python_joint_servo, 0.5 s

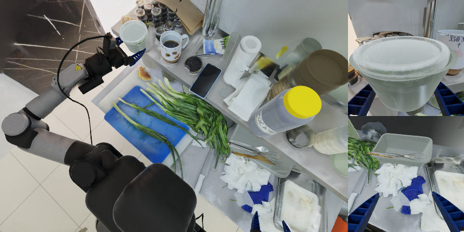R joints 62 -48 -69 -129 57 -58 45, 239 -422 230, 75 29 -60, 35 -93 -1, 102. L joints 57 82 60 -114 -10 -9 -13, 454 453 383, 98 -20 -7, -20 -98 0, 90. Camera 139 -13 1014, 24 19 -95, 63 -78 0
right.servo_j([1.074, -0.832, -1.211, -2.250, 0.996, -1.011, 0.783])
right.gripper.move(0.102)
left.servo_j([0.990, 1.437, 1.040, -1.988, -0.180, -0.157, -0.229])
left.gripper.move(0.090)

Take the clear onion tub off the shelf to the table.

left.servo_j([1.028, 1.384, 1.124, -1.926, -0.181, -0.356, -0.242])
left.gripper.move(0.050)
